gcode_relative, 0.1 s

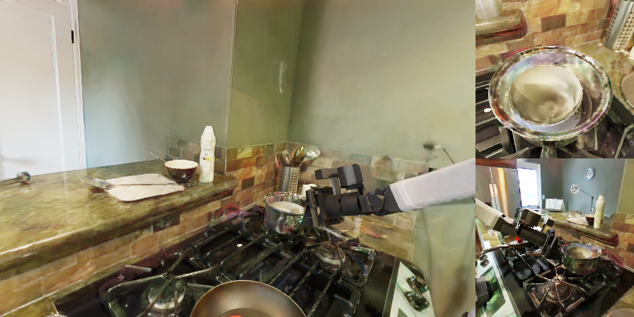R 367 -168 123, 81 -39 -44, -43 -90 0, 57. Camera 150 488 432, 61 -77 -20, -77 -64 8

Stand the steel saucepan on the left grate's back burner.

G91 G1 X0.0 Y0.0 Z0.0 A0.0 B0.0 C0.0 S16.9
